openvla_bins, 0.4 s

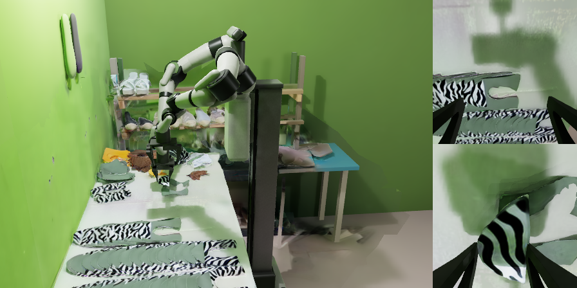R -244 163 1787, -3 94 34, 100 0 8, 50. L -202 73 1532, 3 94 34, 99 -7 9, 89. Base. Camera 818, 0 -94 -34

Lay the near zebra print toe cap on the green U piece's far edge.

123 140 134 128 128 130 127 128 128 128 128 128 128 253 128 128 128
